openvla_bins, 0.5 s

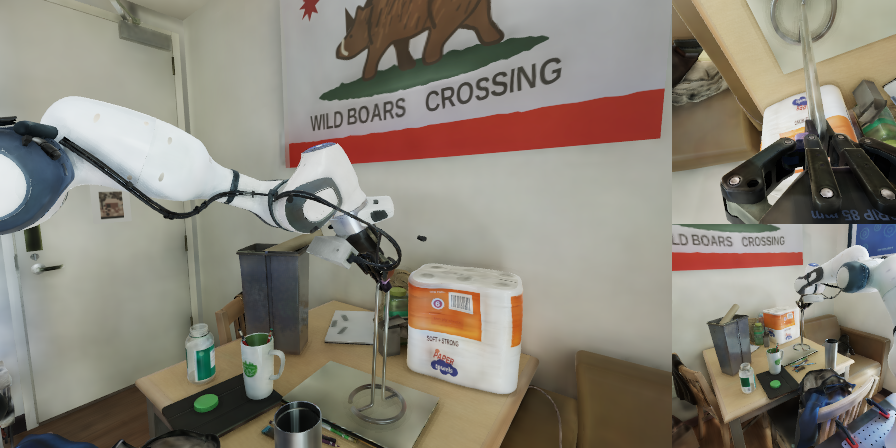R 108 139 752, 40 82 40, -55 -13 82, 10. Camera 569, -2 -99 -11

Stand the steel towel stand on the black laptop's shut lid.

133 142 138 128 128 127 0
